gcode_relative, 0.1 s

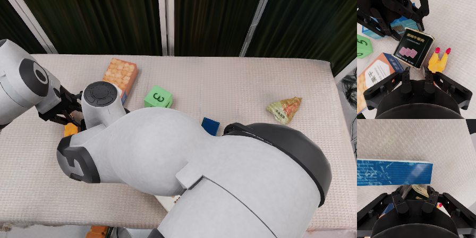R 438 211 31, 0 22 -97, -65 74 17, 69. L 519 293 28, -16 -35 -92, -53 82 -22, 36. Camera 168 -22 837, 39 -1 -92, -1 -100 0

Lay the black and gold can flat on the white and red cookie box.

G4 P0
